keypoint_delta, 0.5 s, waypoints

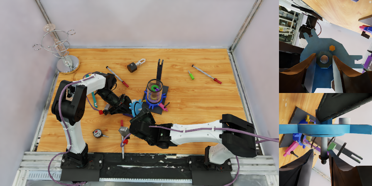R 9 821 373, -34 54 77, -37 -83 42, 27. L -52 852 393, 68 59 -43, 27 35 90, 26. Camera 962, -2 86 50, 100 2 0

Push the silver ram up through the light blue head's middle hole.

R517494509470507481467499483 L500500500493491477507509523
